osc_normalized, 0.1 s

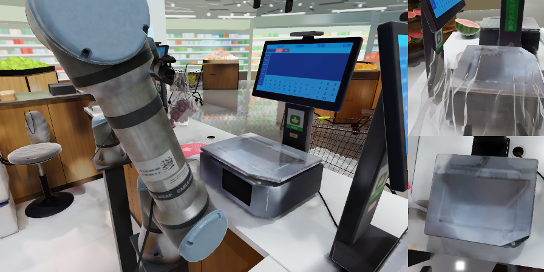R 305 -379 610, 23 25 -94, 19 -96 -20, 87. L 391 267 347, 17 -92 -35, -98 -18 1, 36. Camera -193 -830 522, 51 79 -35, 84 -55 -1

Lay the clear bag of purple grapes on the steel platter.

[0.000, 0.000, 0.000, 0.000, 0.000, 0.000, -0.99, 0.004, -0.036, 0.009, -0.001, 0.001, -0.008, 0.18]
